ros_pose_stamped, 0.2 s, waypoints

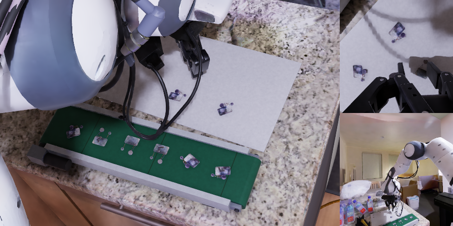R 611 -54 47, 1 0 -100, 89 46 1, 39. Camera 9 -204 863, 51 19 -84, 10 -98 -16
pose: {position: {x: 0.6106, y: -0.0537, z: 0.0469}, orientation: {x: 0.519, y: 0.855, z: 0.004, w: 0.004}}
gripper: {position: 0.0387}

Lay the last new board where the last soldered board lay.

pose: {position: {x: 0.6313, y: -0.0608, z: 0.0370}, orientation: {x: 0.616, y: 0.788, z: -0.005, w: -0.005}}
gripper: {position: 0.0385}
